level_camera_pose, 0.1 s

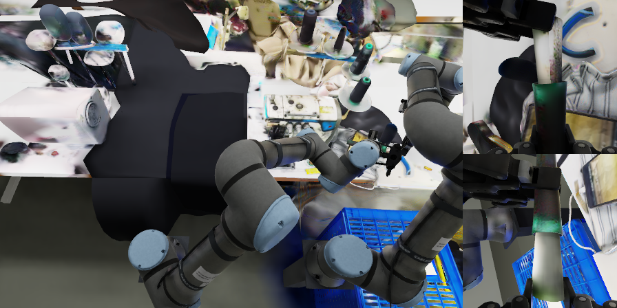R 611 908 485, -48 56 -67, 33 83 46, 32. L 511 931 522, 48 73 49, -20 64 -74, 27. Camera 1067, -2 88 47, 100 2 0
R653727371452556433533583546032 L628733381548573549480564426027

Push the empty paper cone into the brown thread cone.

R651727372452556433533583546031 L628733380548573549480564426000
